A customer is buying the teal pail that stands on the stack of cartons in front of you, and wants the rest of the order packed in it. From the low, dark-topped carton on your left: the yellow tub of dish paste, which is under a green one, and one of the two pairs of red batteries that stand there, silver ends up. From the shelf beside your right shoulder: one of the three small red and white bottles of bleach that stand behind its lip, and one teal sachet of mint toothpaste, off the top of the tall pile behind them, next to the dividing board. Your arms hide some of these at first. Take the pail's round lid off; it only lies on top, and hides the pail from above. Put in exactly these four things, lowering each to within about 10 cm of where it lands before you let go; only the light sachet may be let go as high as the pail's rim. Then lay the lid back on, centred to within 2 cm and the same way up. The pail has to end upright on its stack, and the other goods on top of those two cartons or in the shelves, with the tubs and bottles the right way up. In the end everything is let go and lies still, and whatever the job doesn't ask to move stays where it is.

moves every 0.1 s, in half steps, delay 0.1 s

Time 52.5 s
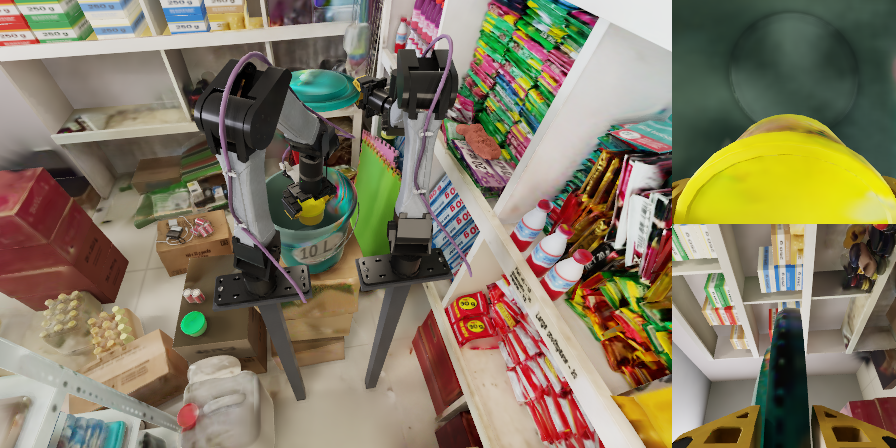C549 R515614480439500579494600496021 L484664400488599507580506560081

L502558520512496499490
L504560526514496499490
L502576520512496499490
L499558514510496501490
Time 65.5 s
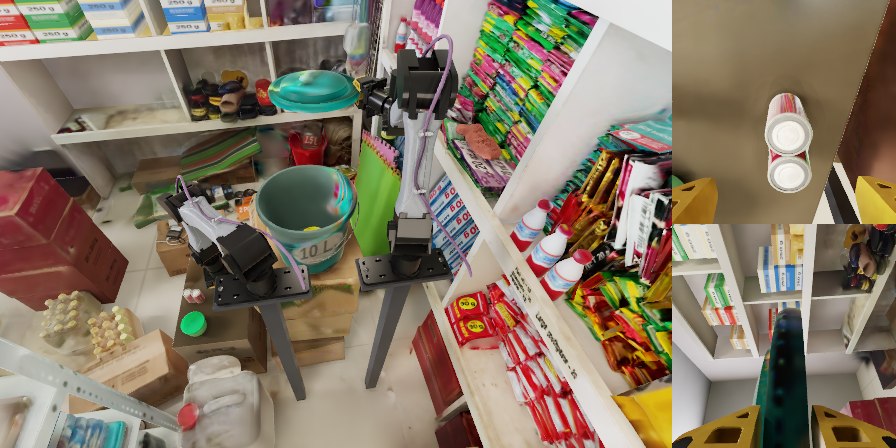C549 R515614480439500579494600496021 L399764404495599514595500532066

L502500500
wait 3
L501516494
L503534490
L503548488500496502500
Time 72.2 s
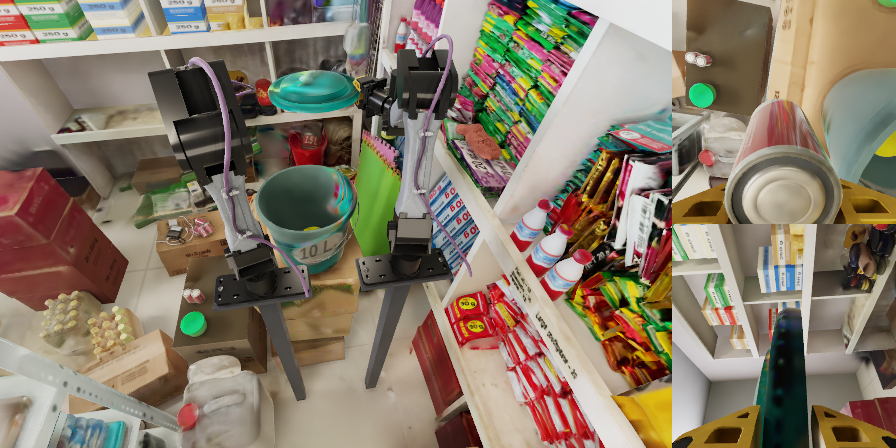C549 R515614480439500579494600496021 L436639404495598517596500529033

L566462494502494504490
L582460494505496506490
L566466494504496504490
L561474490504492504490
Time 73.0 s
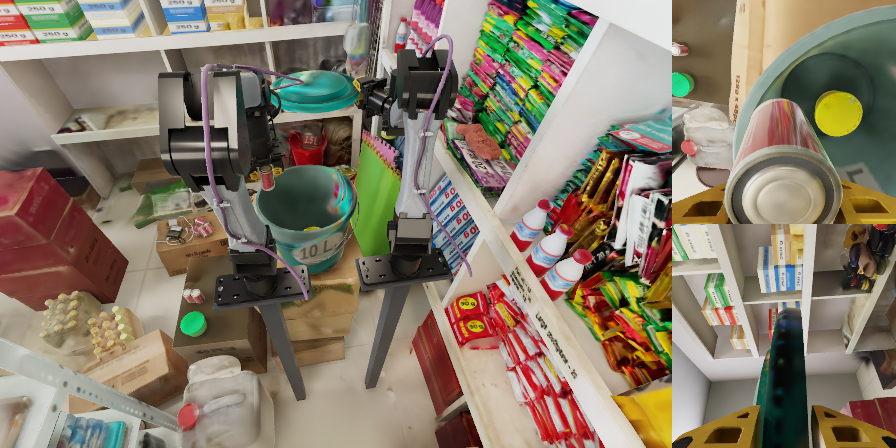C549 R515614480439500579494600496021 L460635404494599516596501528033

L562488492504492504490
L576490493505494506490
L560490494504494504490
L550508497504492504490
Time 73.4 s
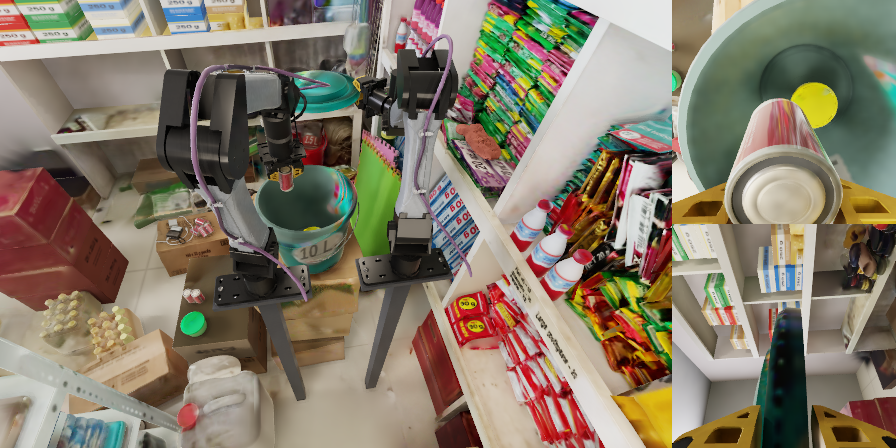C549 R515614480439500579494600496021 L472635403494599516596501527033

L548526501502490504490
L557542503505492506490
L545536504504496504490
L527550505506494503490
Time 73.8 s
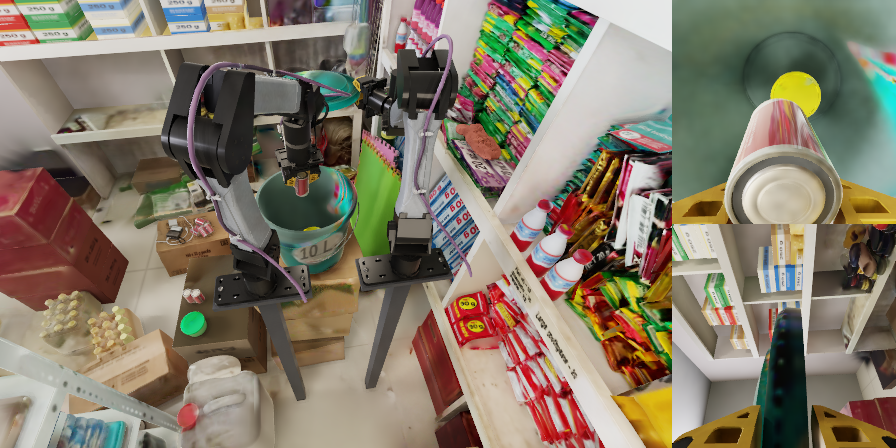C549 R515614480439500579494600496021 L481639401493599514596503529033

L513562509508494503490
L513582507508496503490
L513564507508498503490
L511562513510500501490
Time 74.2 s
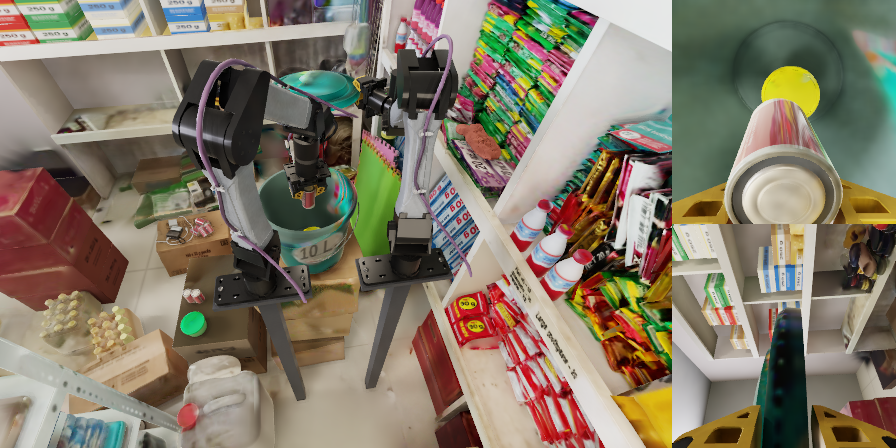C549 R515614480439500579494600496021 L484650400492599512595504531033

L508564519512500501490
L504580516510500501490
L501564510508500501490
L501558514512500501490
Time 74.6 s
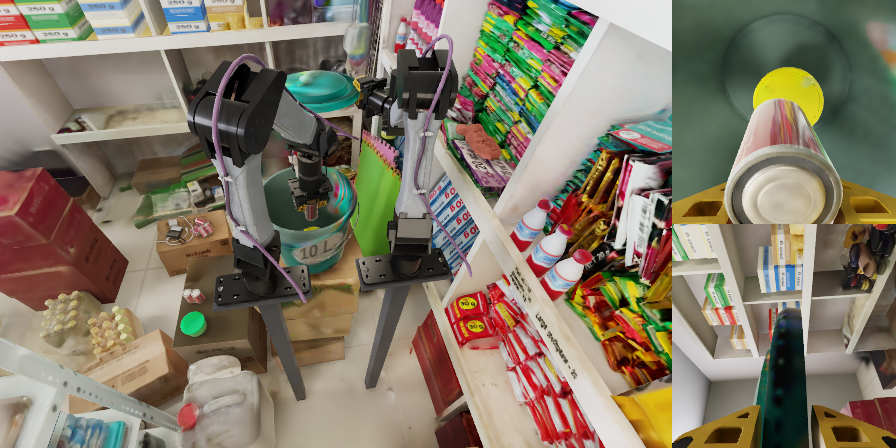C549 R515614480439500579494600496021 L485662400492599511595505531033

L504552520514500501490
L504554516512502501490
L501550510508502501490
L501536510510502501490
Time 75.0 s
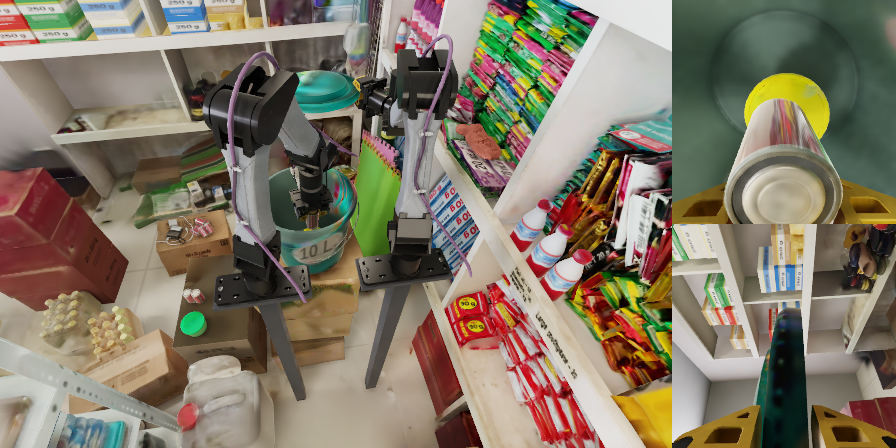C549 R515614480439500579494600496021 L485671401492599512595504532033

L501528512510502501490
L501524508508502503490
L499522506506502503490
L496520502506502503490
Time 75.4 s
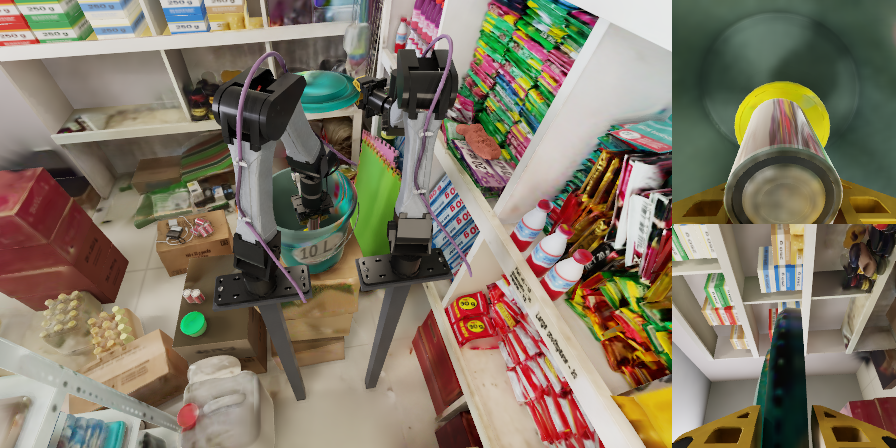C549 R515614480439500579494600496021 L485676402493599514595502532033

L496520500504502504490
L496520498504502504490
L496518498504502504490
L496512498504502504490
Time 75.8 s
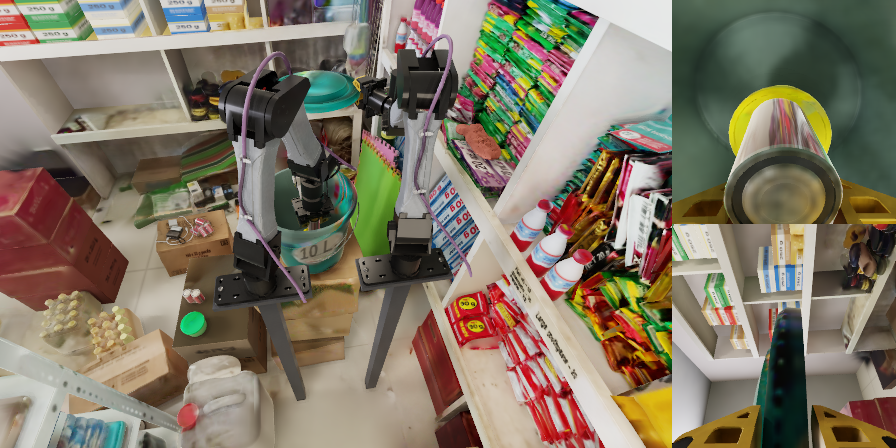C549 R515614480439500579494600496021 L485679402493599515595502532033

L496506498504502504490
L496504498
L494502497
L493502495
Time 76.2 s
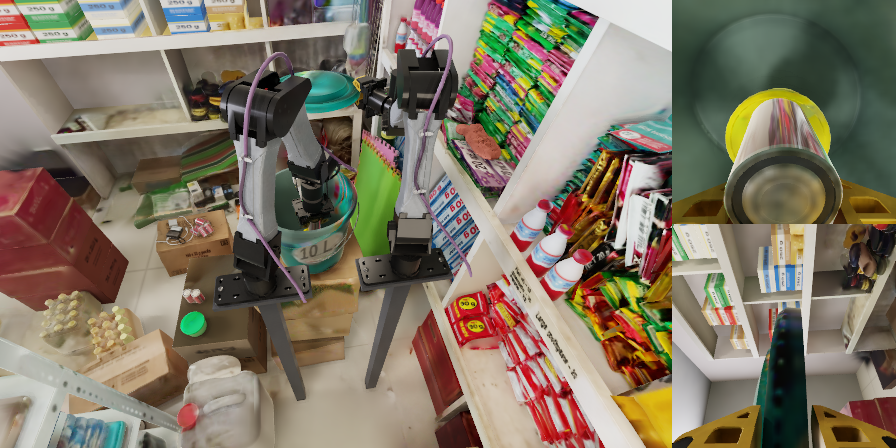C549 R515614480439500579494600496021 L486680403493599516595501532033

L493502495
L493502495
hold
hold
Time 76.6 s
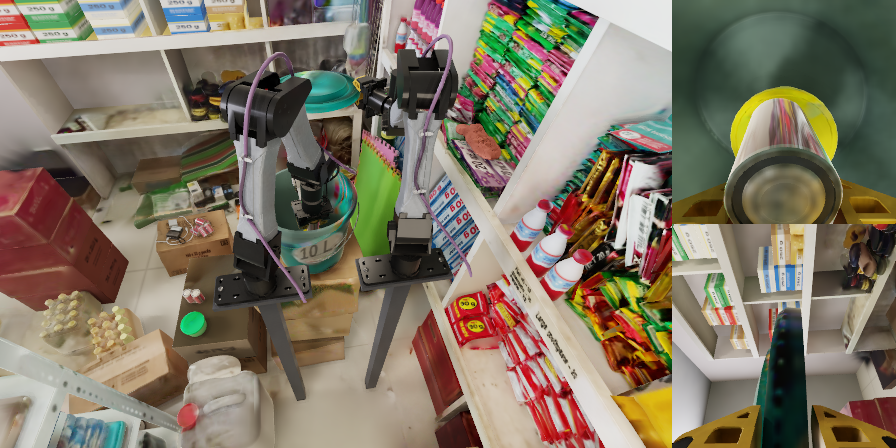C549 R515614480439500579494600496021 L485680402492598516595503532033

hold
hold
hold
hold
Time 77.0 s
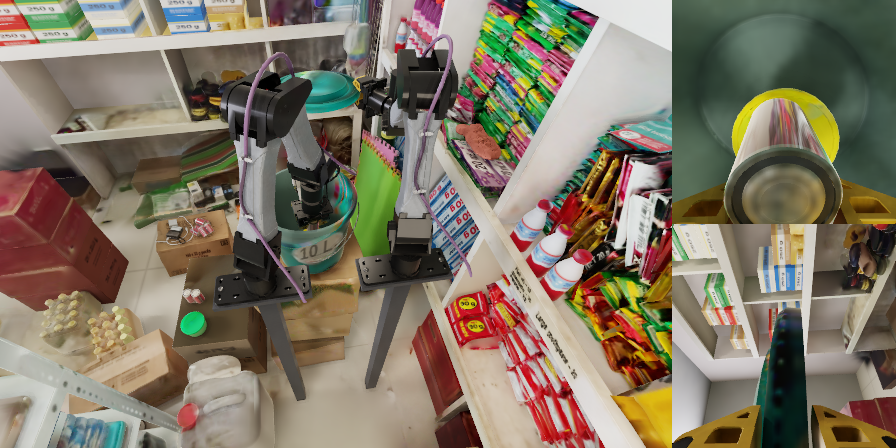C549 R515614480439500579494600496021 L485680402491598516595503532033

hold
L502504502
L502510502
L502516502
L500522498
L498520496
L498514496
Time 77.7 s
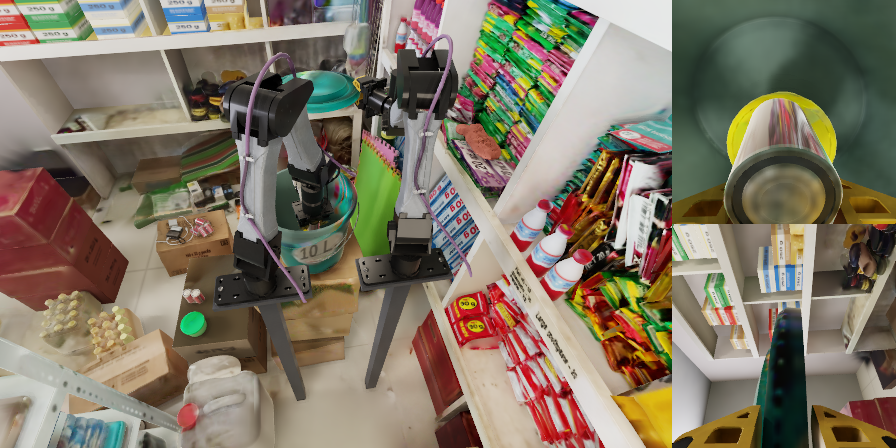C549 R515614480439500579494600496021 L485682402492598517595502532033

L500508500498500500538
L500506500498500500538
L500506498498500500532
L500506496
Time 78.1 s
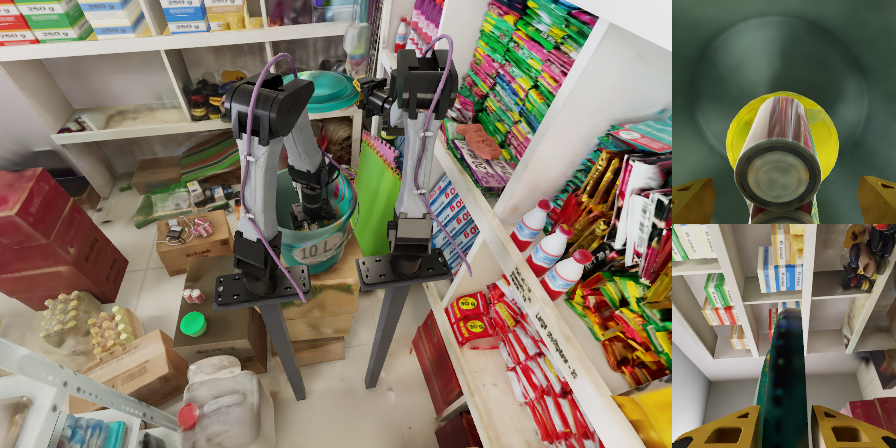C549 R515614480439500579494600496021 L485682402492598518595502532070

L500506496
L500504498
hold
L500472500
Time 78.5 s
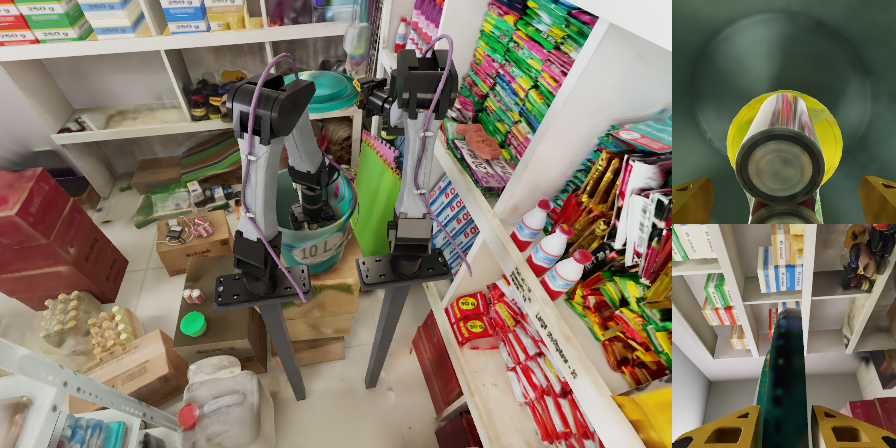C549 R515614480439500579494600496021 L485683402492598517595503532070

L500442500
L502396504
L503358506
L502342500
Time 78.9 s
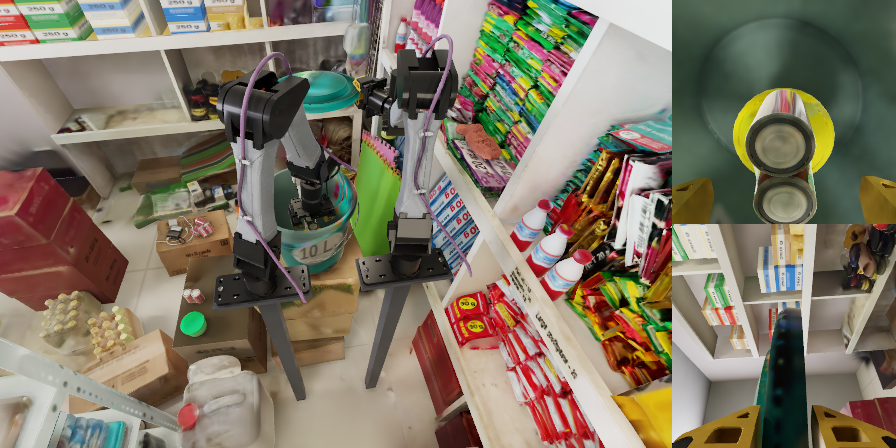C549 R515614480439500579494600496021 L485675403492598519595501532070

L494344484492500503500
L485352469486500505500
L482354464485498508500
L473354472492494501510
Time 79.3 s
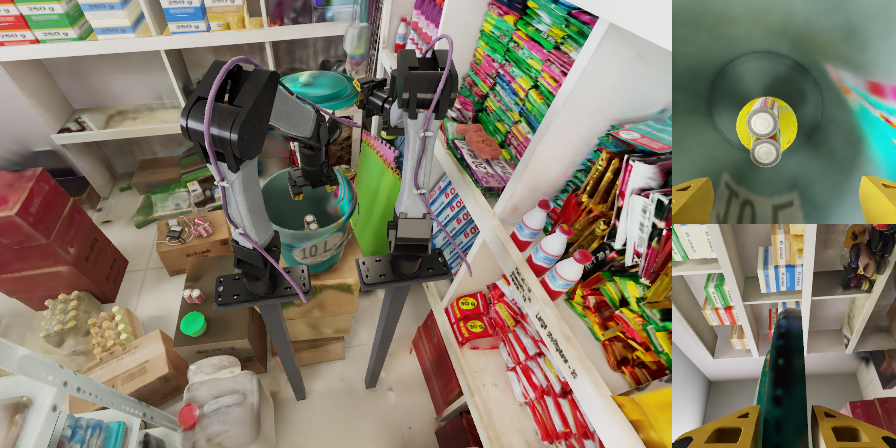C549 R515614480439500579494600496021 L487651407495597523595498532070

L466356481501490494510
L455388494511482485506
L450416505518478478500
L457450514523478472500
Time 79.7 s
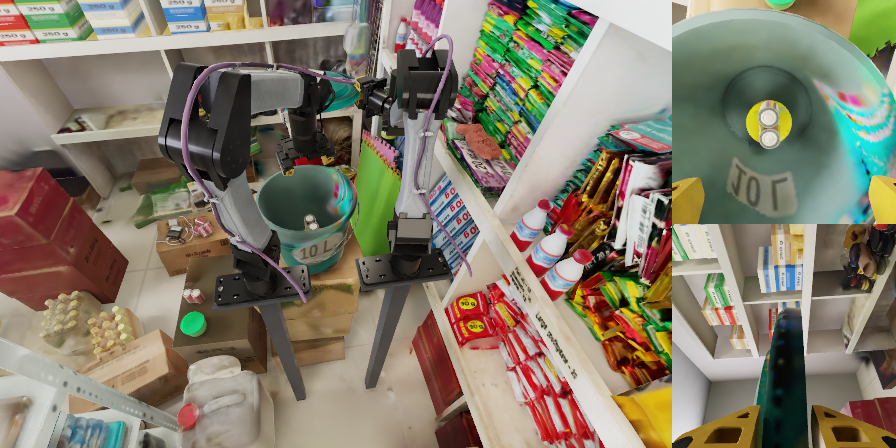C549 R515614480439500579494600496021 L481630410496595530592492539080

L466466523529480467500
L473478531533482463500
L478476544539482462500
L483468556546482459500
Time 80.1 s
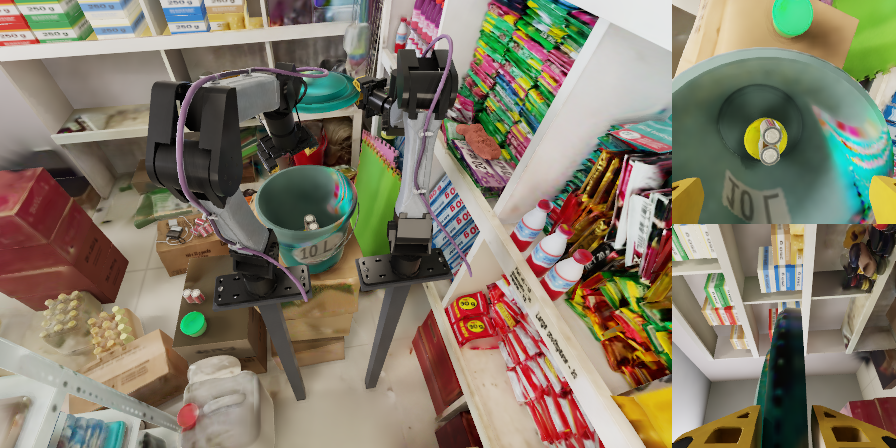C549 R515614480439500579494600496021 L474628411500592538585479549080

L484462560550482459500
L484456564552480459500
L482452566554480459500
L482448568556480458500
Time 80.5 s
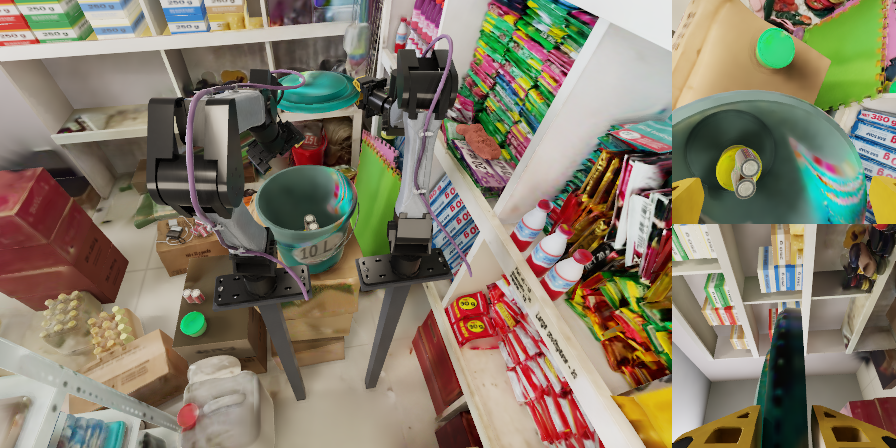C549 R515614480439500579494600496021 L467628417507584554574460554080

L480446568556480458500
L478440568558480460500
L479434570560480460500
L476434569560480460500
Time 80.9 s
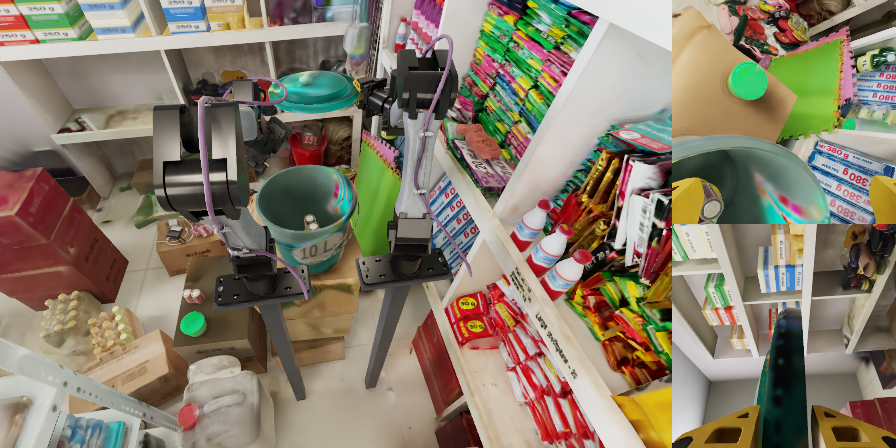C549 R515614480439500579494600496021 L462628425509571569558440554080

L474432569561480462500
L472436569561480462500
L472436567561482462500
L470434565561480464500
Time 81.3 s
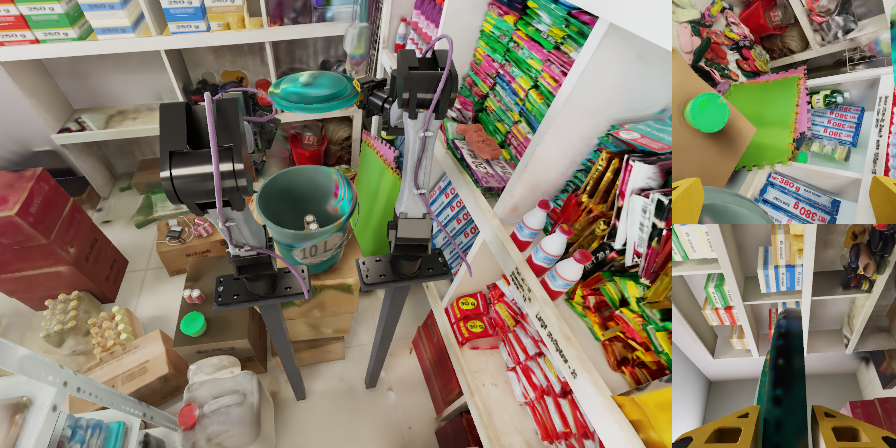C549 R515614480439500579494600496021 L456626432507555583540422548080

L468426563563480466500
L466422560563480466500
L459420558565478468500
L460418560565476468500
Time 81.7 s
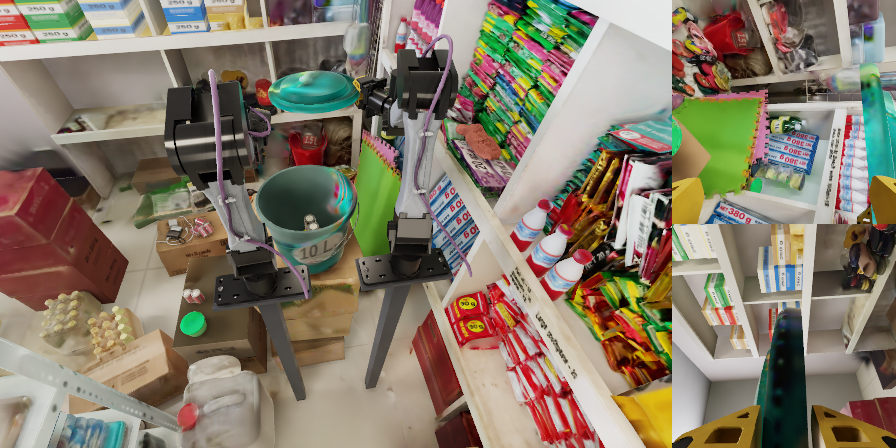C549 R515614480439500579494600496021 L451626441503537593521409536080

L460418562565474470500
L475418571556478477500
L489412575551484483500
L499404576545488490500
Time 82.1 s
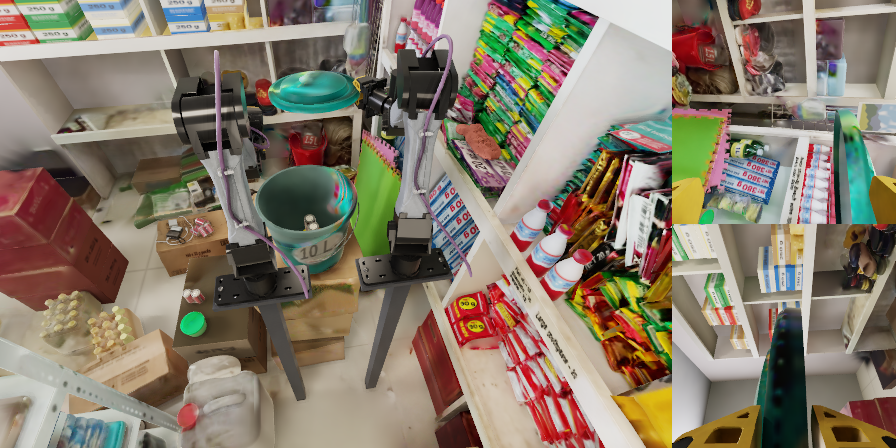C549 R515614480439500579494600496021 L446627450495523597504403523080

L504410566540492494500
L503430548530494495500
L502446538524496496500
L505452532520498496500
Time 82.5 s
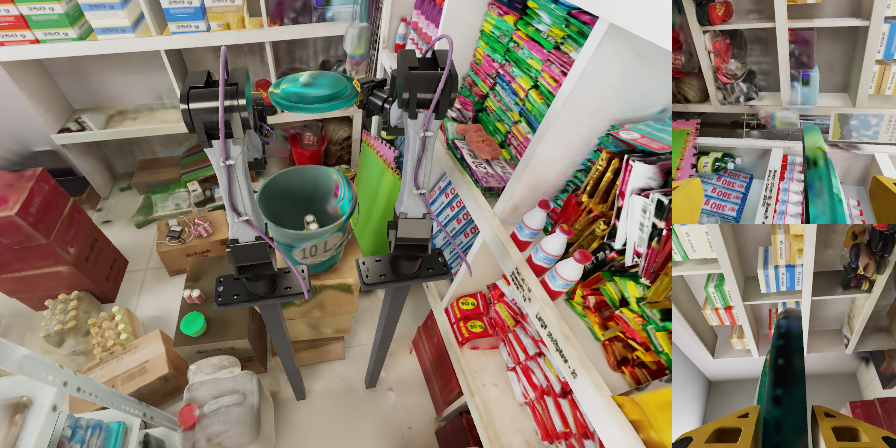C549 R515614480439500579494600496021 L446621459492513599501401513080

L507454529520498498500
L507452527518500498500
L506454525518500500500
L506454525518500498500
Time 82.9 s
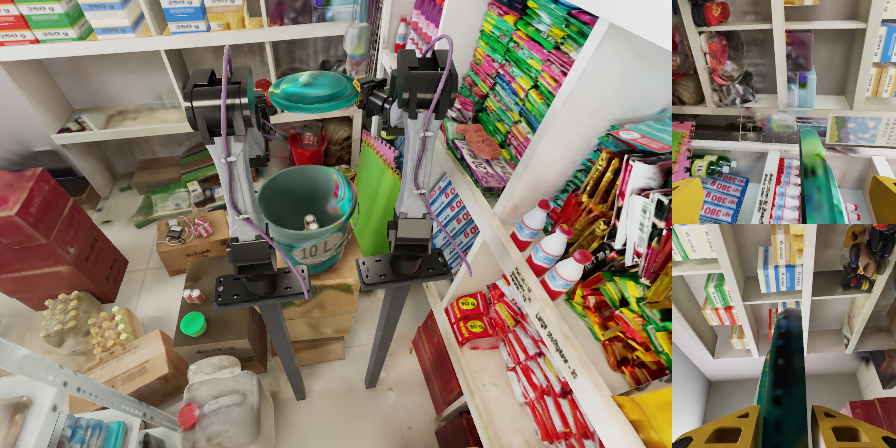C549 R515614480439500579494600496021 L447621462491511599500401512080

L508458525516500498500
L506460520514502499500
L503460514514502499500
L501464510514500499500
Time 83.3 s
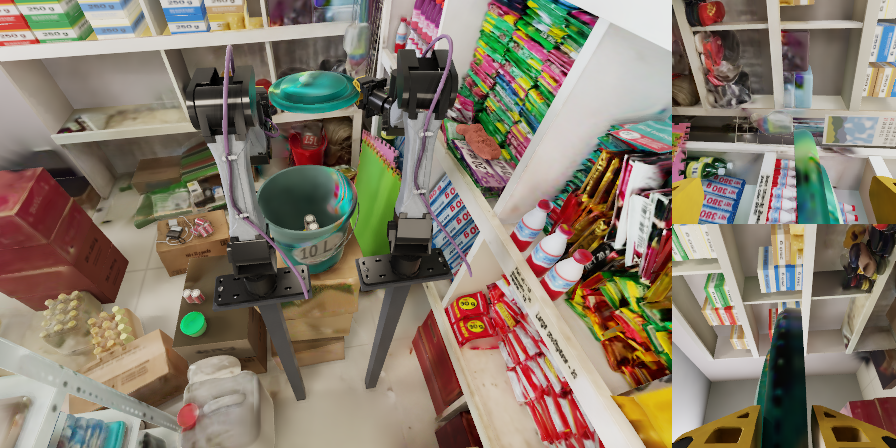C549 R515614480439500579494600496021 L448620465490510599500401510080

L501466508512500499500
L501464508512500499500
L503464508514502499500
L503468508512502499500
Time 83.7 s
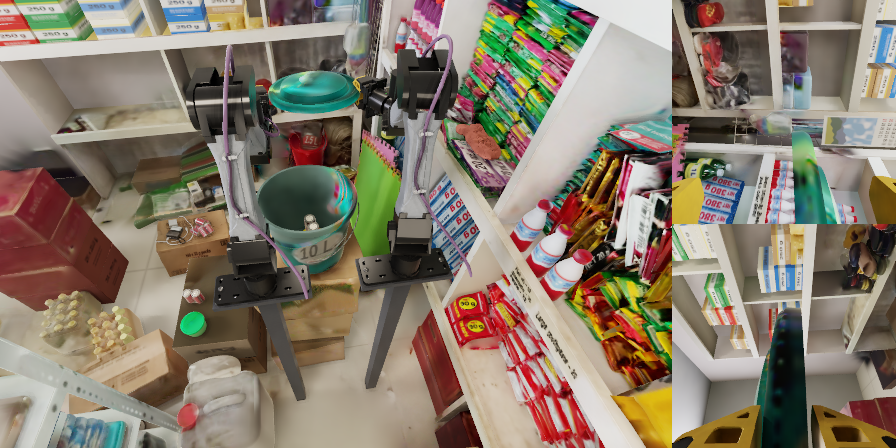C549 R515614480439500579494600496021 L448619465490509599500400510080

L503472506510502499500
L502480504508502499500
L502488500
L502494500
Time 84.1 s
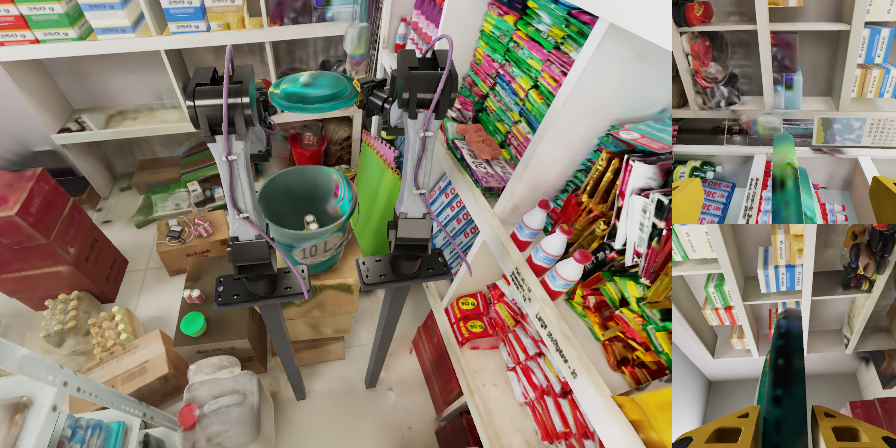C549 R515614480439500579494600496021 L448616466490505599500400505080

hold
hold
hold
hold
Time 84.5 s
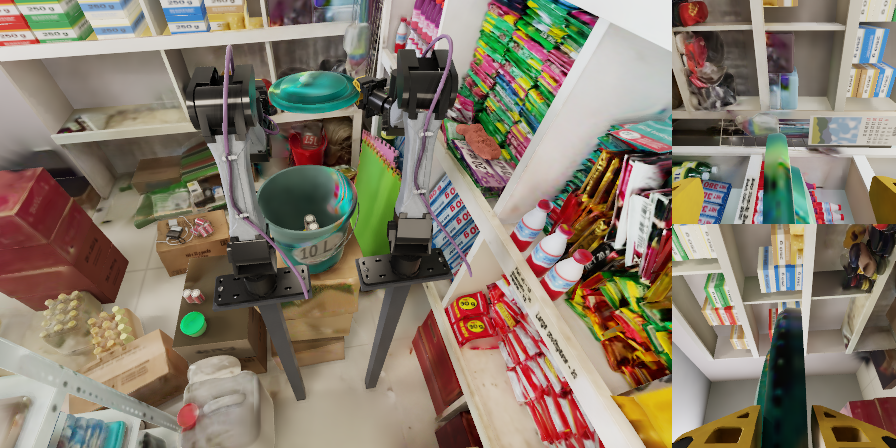C549 R515614480439500579494600496021 L448615466490504599500400504080

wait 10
L520504500498504500500
L538504500498508502500
L538504500498508500500
L540506500498508500500
L534506499498508502500
L534506499498508502500
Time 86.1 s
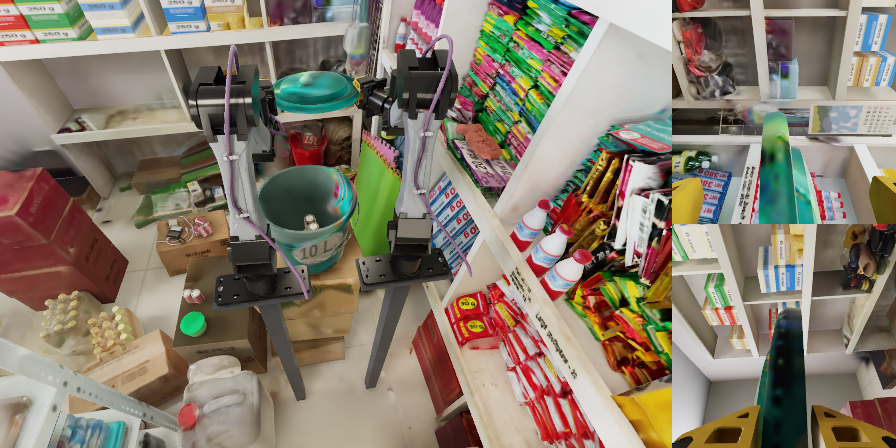C549 R515614480439500579494600496021 L454615466495504600500400504080

L530506499498506500500
L526506500498506500500
L524506498
L522506498498504502500
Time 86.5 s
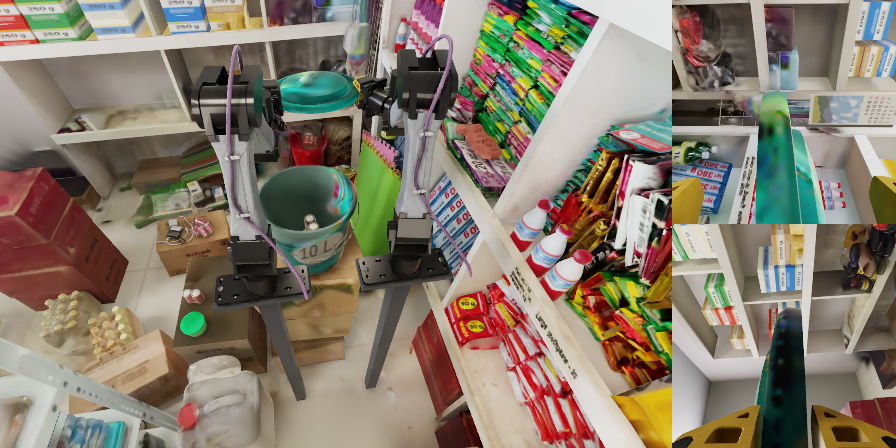C549 R515614480439500579494600496021 L458615466498504600500400504080

L522508498
L520508498498504502500
L516508498
L510506499
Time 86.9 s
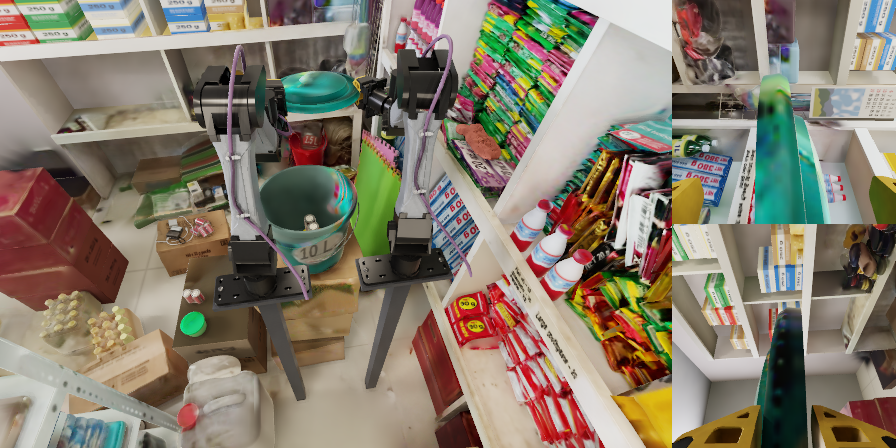C549 R515614480439500579494600496021 L461615467501504600500400504080

L508504499
L504504500500500502460
L504504498500500502460
L502502498500500502460
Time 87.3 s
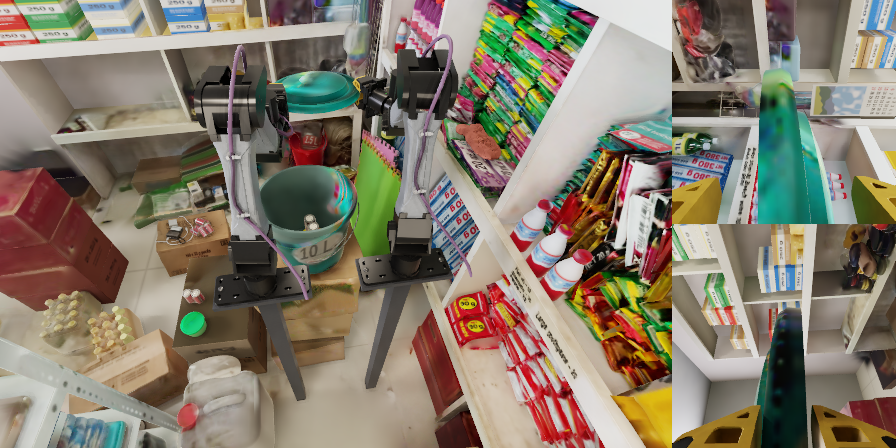C549 R515614480439500579494600496021 L462616467501504600500400504051

L502500498500500502460
L502500498500500502469
L502502498500500502476
L502502498500500502476
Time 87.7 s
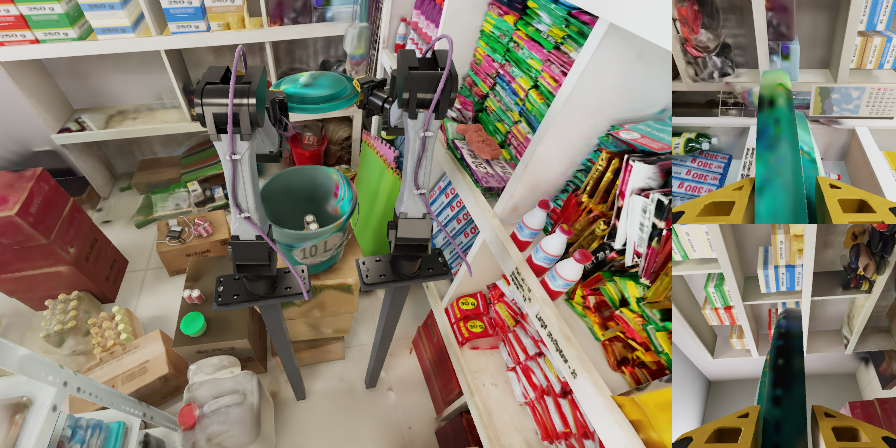C549 R515614480439500579494600496021 L462615467501504600499400504024

L502502498498500502476
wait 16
R500500500500500500540
R500500500500500500540
R500500500500500500531
L498492502
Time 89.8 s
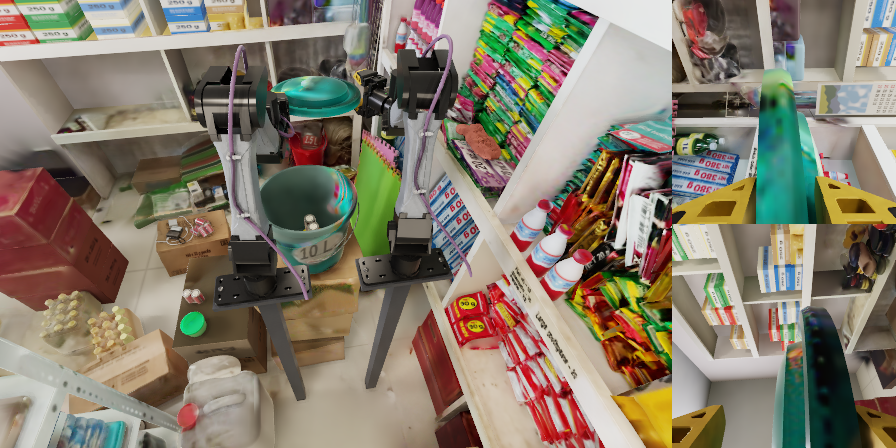C549 R515614480439500579494600495059 L463617466501506600502400506024

L498492502504500496490
L498492502504500496490
L498492502504500496490
R528500503500506500500 L498492502
R557500507500512500500 L498492502
R578494497498518496495 L498492502
R599488484495524490495 L496492502
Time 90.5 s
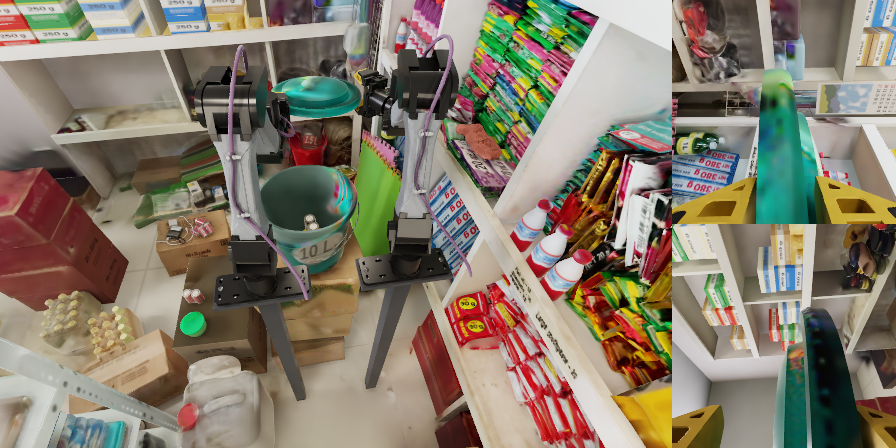C549 R517614480440500580494600495059 L463617466502506600502400506024

R592486479495526488500 L492492503
R562472452494522480500 L477492494
R528478431488518475500 L465492487504496498490
R514492414477516472500 L454492480
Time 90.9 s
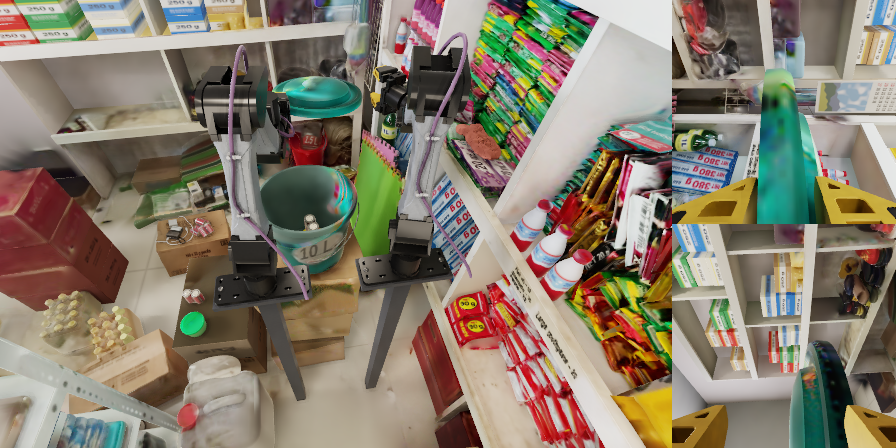C549 R529609477449502586497600496056 L463617466502506600501400506024

R517506410475516470500 L437488468504496498490
R521526408471516469500 L432478462506496495490
R525546403467516467500 L428468459508498495490
R519554430469512475500 L455466470510500497490
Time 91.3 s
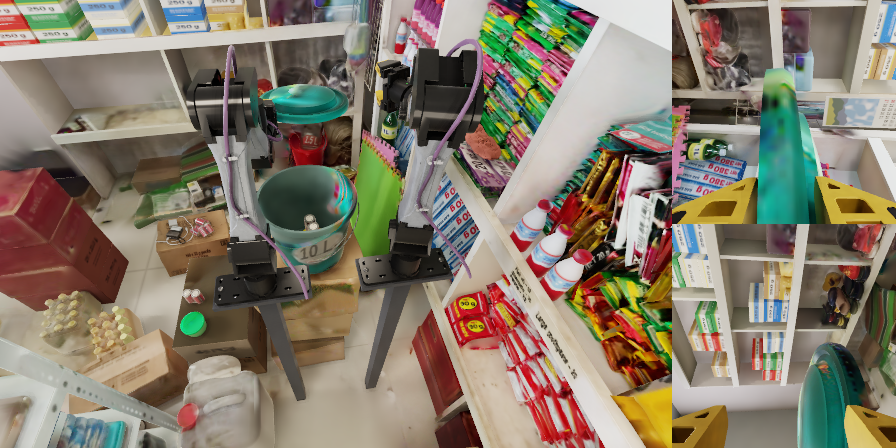C549 R530602463455511589509599492056 L452620462498510599500400510024

R523556429469512475500 L457472470508502495490
R531562423469514473500 L453478466508504495490
R537562404467514469500 L440478460508502495490
R531550425473512474500 L449474467508500495490
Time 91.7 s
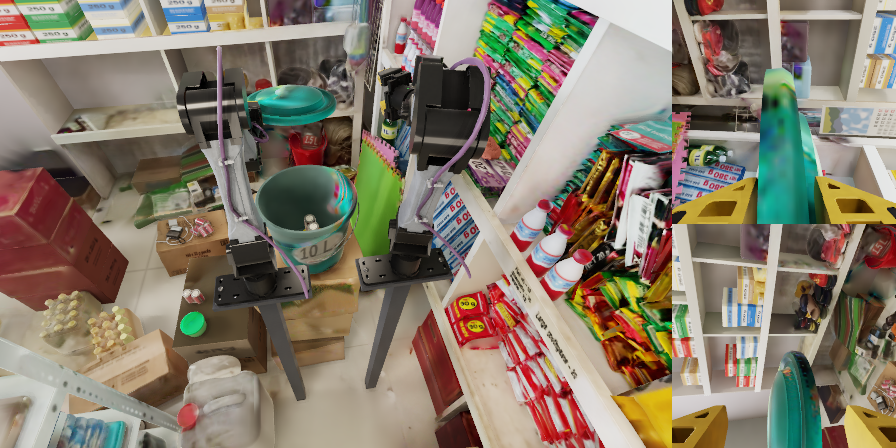C549 R532604453462524589519597483056 L443619457496510599499401510023

R533552425473512474500 L455472468508502495490
R534566418467512473500 L455472466508504495490
R541570402465514471500 L444478459507504493490
R533556421472510477500 L453484466505502493490
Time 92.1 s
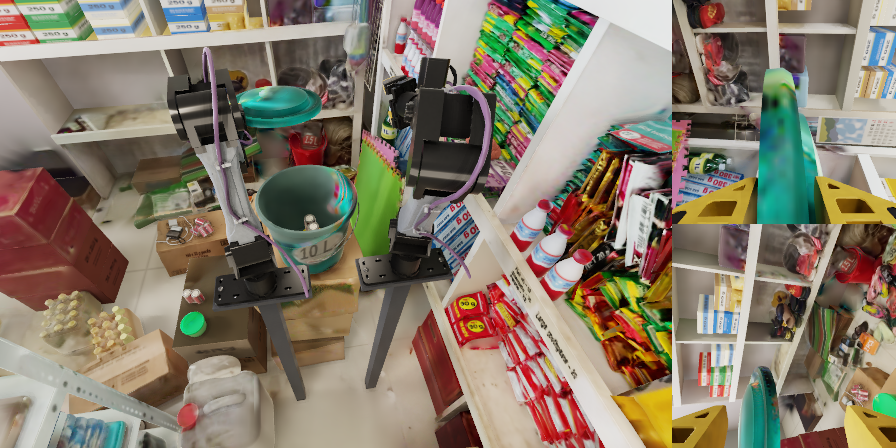C549 R537605441471534590530592475056 L431618451493509599498400509023

R535560420470510477500 L455484468505502493490
R538570416465512475500 L457482466506504495490
R543572401463514471500 L446482459504504496490
R532562419470510477500 L455482466504502496490
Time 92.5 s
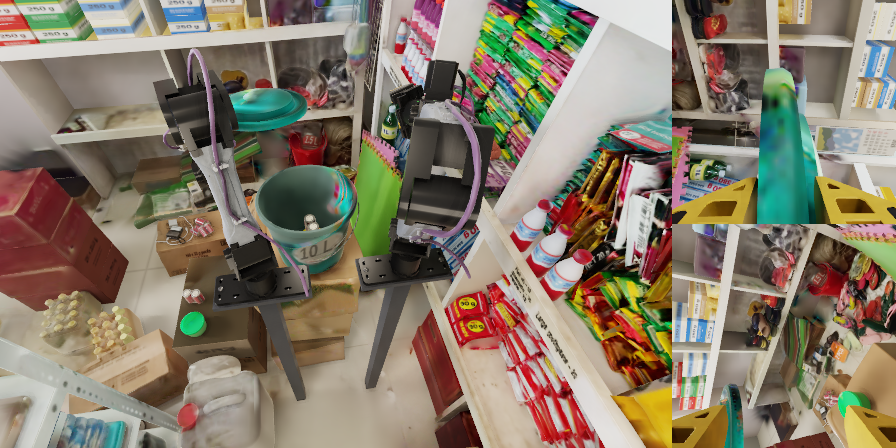C549 R542607431481543588538586466056 L421618446491509599497400509023

R532562417468510477500 L457486466503502494490
R536568410466510477500 L457488466501504494490
R542568397463514475500 L444490461501504494490
R530558419468510481500 L455488470501502494490
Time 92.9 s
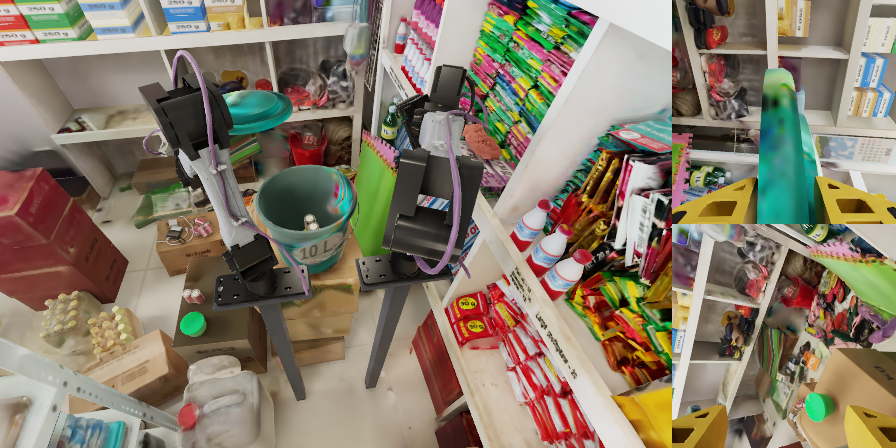C549 R546609423490549586544580459056 L413618441489509599495401509023

R528560417466510481500 L455484474503502494490
R532562413464512479500 L452482477504504496490
R539556402464516477500 L441480473504504496490
R540552396463518475500 L437482474
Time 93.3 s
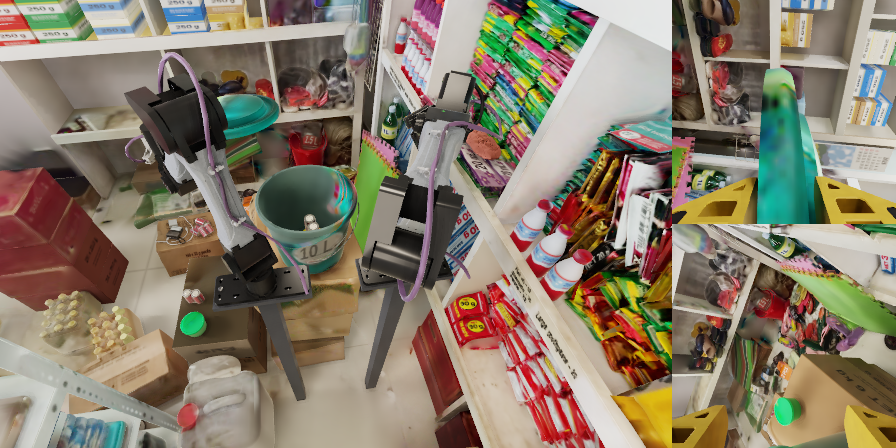C549 R552612413502556583548572450056 L404618436488510599494401509023

R540552392460518478500 L452492479501504494490
R537548400462516480500 L469502487499506492490
R535540400462518480500 L484508496499506492490
R535528400462520480500 L490510501497506492490
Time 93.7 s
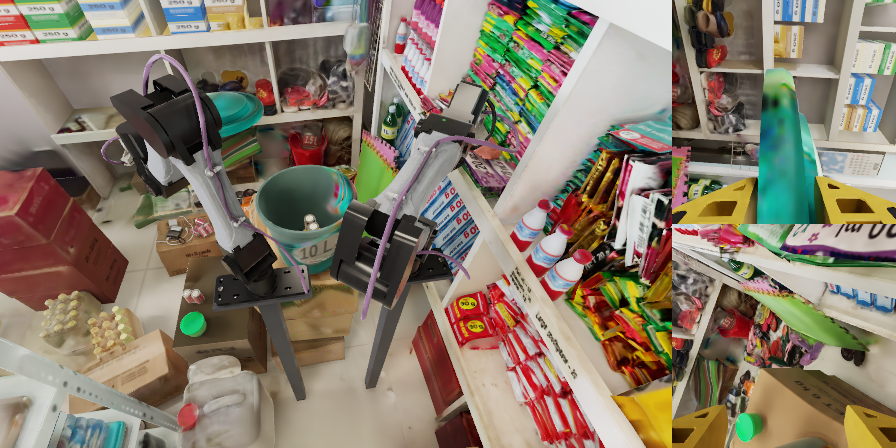C549 R559615400519563575549561437056 L396615431486508599494400507023

R528520413466518481500 L494508505499504492490
R532512413466520481500 L494506505499504494490
R533506408468522481500 L492506505499502494490
R529504421472520485500 L492506505499502494490
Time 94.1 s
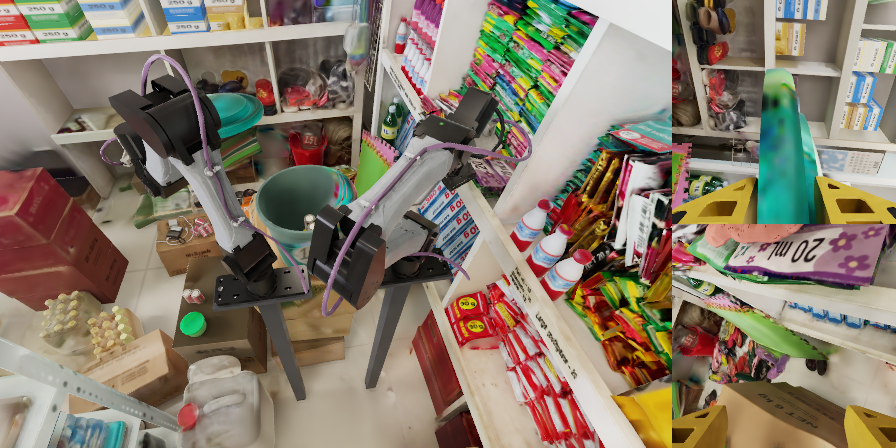C549 R566616390535568564545548425056 L396615431488508599493401508023

R527500421470520485500 L492504503
R529500423468520483500 L496502500
R524498433473518487500
R527494429473522487500
